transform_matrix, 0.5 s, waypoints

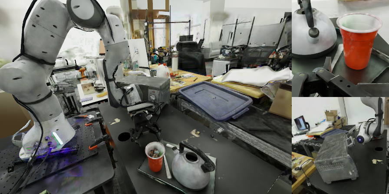R 362 -295 63, -17 -93 -31, -98 19 -2, 89. Camera 176 -647 485, 42 80 -42, 86 -50 -8
matrix: -0.082 -0.982 -0.171 0.362 -0.302 0.188 -0.935 -0.295 0.950 -0.025 -0.312 0.063; gripper: 0.089

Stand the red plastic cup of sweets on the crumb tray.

matrix: -0.058 -0.984 -0.167 0.361 -0.319 0.176 -0.931 -0.266 0.946 -0.001 -0.325 0.143
